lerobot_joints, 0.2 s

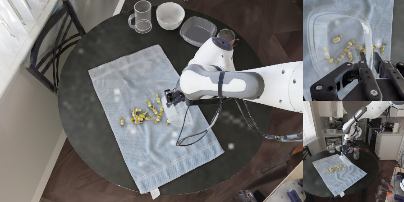R joints -18 23 17 -116 28 142 -1, 632 41 200, 14 37 -92, 36 85 39, 16. Camera 329 394 1116, 35 -29 -89, -64 -77 0
{"j1.pos": -17.6, "j2.pos": 22.8, "j3.pos": 16.5, "j4.pos": -115.8, "j5.pos": 28.0, "j6.pos": 142.1, "j7.pos": -0.7, "grip.pos": 19}

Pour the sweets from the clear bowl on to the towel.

{"j1.pos": -12.3, "j2.pos": 18.6, "j3.pos": 11.0, "j4.pos": -121.3, "j5.pos": 16.4, "j6.pos": 143.5, "j7.pos": 10.0, "grip.pos": 0}
